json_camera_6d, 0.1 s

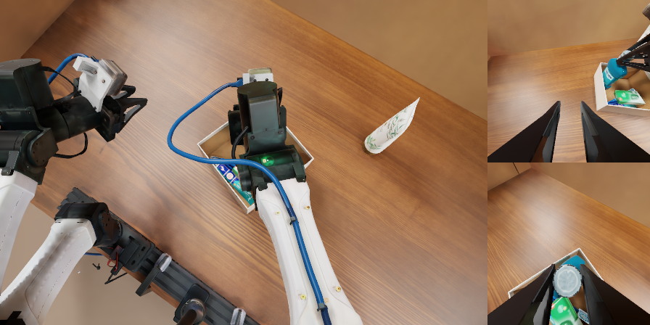R 18 -108 633, -6 -51 86, 100 -10 2, 34. L -207 -124 595, 60 -43 68, 71 68 -20, 32. Camera 758, 0 -26 -96
{"right": {"position": [0.018, -0.108, 0.633], "rotation": [-0.073, -0.855, -0.513, 0.995, -0.095, 0.018], "gripper": 0.034}, "left": {"position": [-0.207, -0.124, 0.595], "rotation": [0.375, -0.595, -0.711, 0.707, 0.680, -0.196], "gripper": 0.032}}

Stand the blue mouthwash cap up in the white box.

{"right": {"position": [0.022, -0.100, 0.652], "rotation": [-0.073, -0.875, -0.479, 0.996, -0.090, 0.012], "gripper": 0.000}, "left": {"position": [-0.207, -0.124, 0.595], "rotation": [0.375, -0.595, -0.711, 0.705, 0.681, -0.198], "gripper": 0.032}}
